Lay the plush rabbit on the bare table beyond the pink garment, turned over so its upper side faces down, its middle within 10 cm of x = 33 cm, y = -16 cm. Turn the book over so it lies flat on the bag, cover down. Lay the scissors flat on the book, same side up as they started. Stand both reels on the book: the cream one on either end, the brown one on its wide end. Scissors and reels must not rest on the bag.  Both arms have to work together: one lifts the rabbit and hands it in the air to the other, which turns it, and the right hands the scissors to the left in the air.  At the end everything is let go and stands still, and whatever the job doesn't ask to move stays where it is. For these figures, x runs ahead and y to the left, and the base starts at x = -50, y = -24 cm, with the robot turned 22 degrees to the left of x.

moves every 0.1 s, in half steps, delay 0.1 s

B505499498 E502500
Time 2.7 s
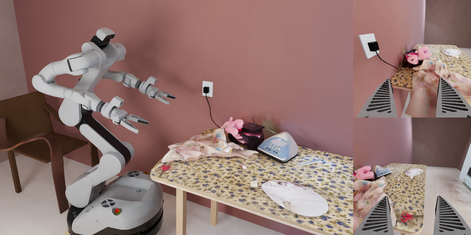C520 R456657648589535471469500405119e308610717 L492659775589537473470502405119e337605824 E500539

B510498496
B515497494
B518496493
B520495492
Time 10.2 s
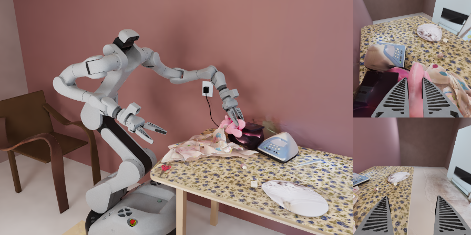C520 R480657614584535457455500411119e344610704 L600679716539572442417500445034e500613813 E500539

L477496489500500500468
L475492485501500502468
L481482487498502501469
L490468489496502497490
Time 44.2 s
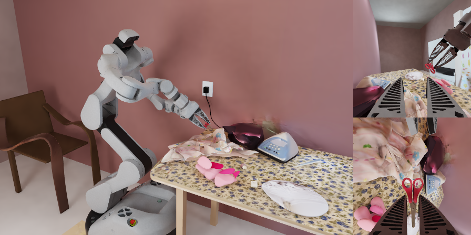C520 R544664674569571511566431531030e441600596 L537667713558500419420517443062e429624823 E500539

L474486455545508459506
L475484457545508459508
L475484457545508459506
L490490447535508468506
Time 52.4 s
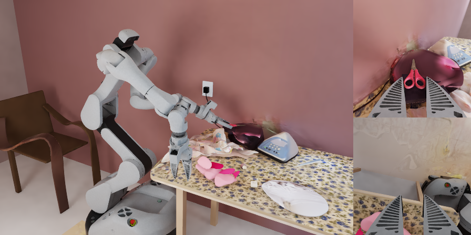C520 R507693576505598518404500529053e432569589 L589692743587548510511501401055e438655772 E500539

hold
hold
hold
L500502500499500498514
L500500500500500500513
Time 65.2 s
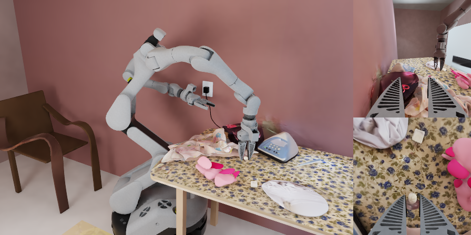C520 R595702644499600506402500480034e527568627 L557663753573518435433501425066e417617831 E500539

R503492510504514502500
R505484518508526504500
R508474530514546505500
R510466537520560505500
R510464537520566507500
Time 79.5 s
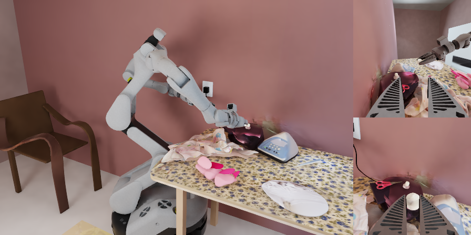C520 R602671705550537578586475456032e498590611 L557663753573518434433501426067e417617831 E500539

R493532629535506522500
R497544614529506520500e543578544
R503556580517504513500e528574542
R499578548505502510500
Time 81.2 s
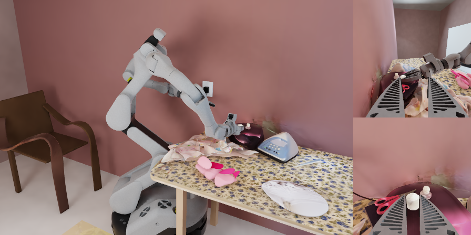C520 R604689735550525583586500449032e513613626 L557663753573518434433501425067e417617831 E500539

hold
hold
R500500500500500500515
R500500500500500500515
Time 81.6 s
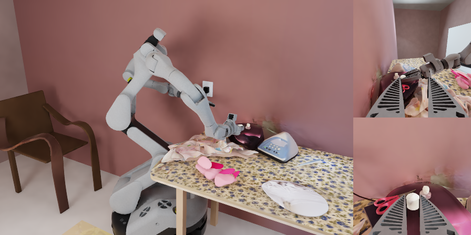C520 R604689735550525583586500448034e513613626 L557663753573518434433501425067e417617831 E500539

R500500500500500500510
hold
hold
hold
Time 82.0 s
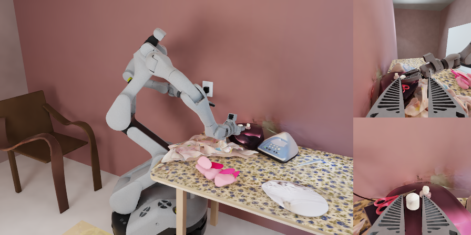C520 R604689735550525583586500448045e513613626 L557663753573518434433501425067e417617831 E500539

hold
R496492494
R493484488
R489470479
R482462473
R482452461
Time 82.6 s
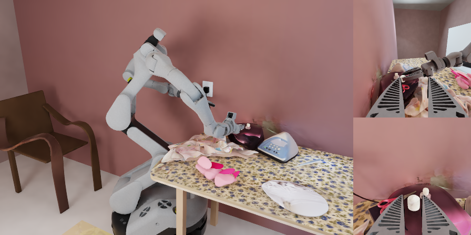C520 R602685733550525583586501448045e510609623 L557663753573518434433501425067e417617831 E500539

R479446453
R468440438
R460434424e415458451
R464438424e410464459
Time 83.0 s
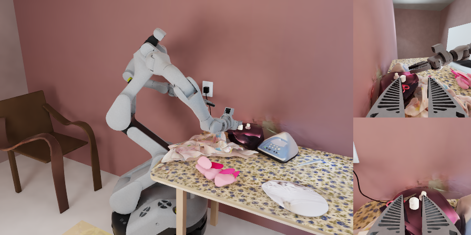C520 R596675723549525583586501449045e502601615 L557663753573518434433501425067e417617831 E500539

R468446426
R477462449
R488474467
R491490486
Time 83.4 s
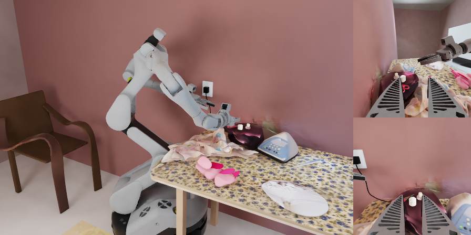C520 R590665711550524583585501448045e488595609 L557663753573518434433501426067e417617831 E500539

R496498496
R496502500
R494502500
R496502500
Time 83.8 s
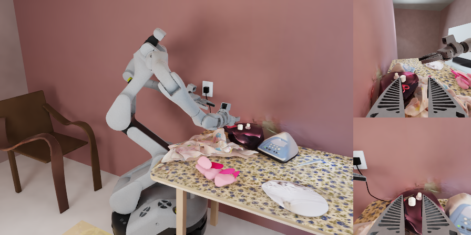C520 R590665710550525583585500448045e486595609 L557663753573518434433501426067e417617831 E500539

hold
hold
hold
hold
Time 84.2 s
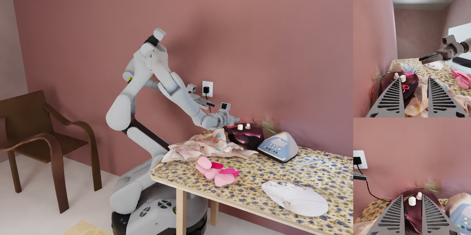C520 R589665710550525583586500448045e486595609 L557663753573518434433501426067e417617831 E500539

hold
hold
hold
hold
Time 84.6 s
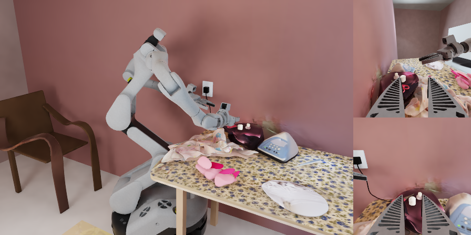C520 R589665710550525583586500448045e486595609 L557663753573518434433501426067e417617831 E500539

hold
hold
hold
hold
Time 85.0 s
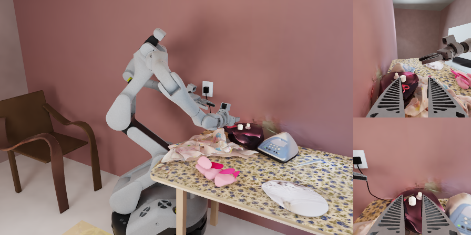C520 R589665710550525583586500448045e486595609 L557663753573518434433501426067e417617831 E500539

done
